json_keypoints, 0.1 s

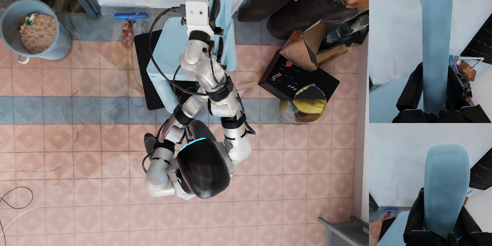R 412 -183 1194, 75 -62 -22, -53 -77 35, 29. L 339 -210 1013, 82 -56 -8, -52 -80 31, 26. Camera 214 33 1801, -8 -6 -99, -41 -91 9
{"right": {"points": [321.7, -108.8, 1220.0, 425.3, -164.2, 1185.7, 399.1, -202.1, 1202.6]}, "left": {"points": [240.3, -142.0, 1022.7, 327.0, -228.2, 1020.1, 350.9, -191.1, 1005.5]}}

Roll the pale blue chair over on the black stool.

{"right": {"points": [323.9, -110.0, 1215.2, 423.6, -170.1, 1180.4, 403.5, -199.4, 1194.0]}, "left": {"points": [237.1, -142.8, 1029.6, 330.6, -218.8, 1027.8, 341.0, -203.1, 1021.0]}}
